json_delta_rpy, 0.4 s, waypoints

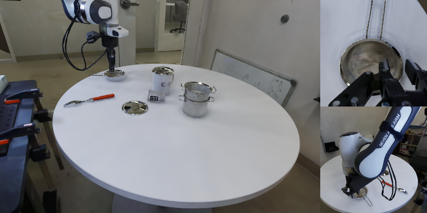R 511 337 35, -1 0 -100, 11 99 -1, 31. Camera 311 -599 393, 39 76 -52, 90 -43 6

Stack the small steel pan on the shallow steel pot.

{"arm": {"position": {"x": 6.3, "y": 5.1, "z": -8.2}, "rotation": {"roll": 0.0, "pitch": -0.2, "yaw": -0.1}, "grip": 0.34}}
